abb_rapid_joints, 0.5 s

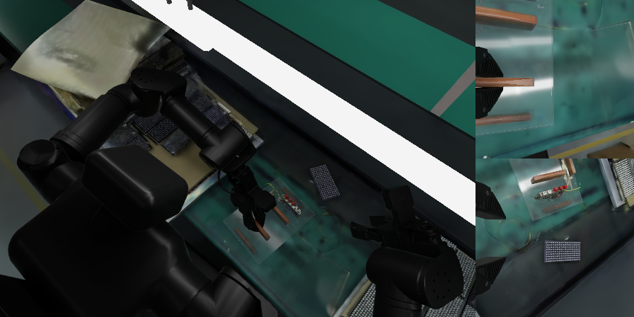R joints 5 -69 -21 -122 -15 63 78, 425 -386 211, 27 39 -88, 82 -57 0, 51. L joints 95 164 78 -108 65 54 -14, 287 -134 43, -9 -40 -91, -98 22 0, 13. Camera 16 -266 1030, 38 30 -87, 62 -79 0
T_ROB_R: MoveAbsJ [4.5,-69.3,-21.1,-122.4,-15.5,63.5,77.6], vmax, fine, tool0;
T_ROB_R: g_MoveTo 51.3;
T_ROB_L: MoveAbsJ [95.0,163.5,78.0,-107.7,65.3,54.0,-13.7], vmax, fine, tool0;
T_ROB_L: g_MoveTo 13.2;

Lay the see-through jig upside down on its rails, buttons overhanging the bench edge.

T_ROB_R: g_MoveTo 49.8;
T_ROB_L: MoveAbsJ [91.6,162.9,80.9,-110.5,68.7,57.1,-13.7], vmax, fine, tool0;
T_ROB_L: g_MoveTo 0.0;
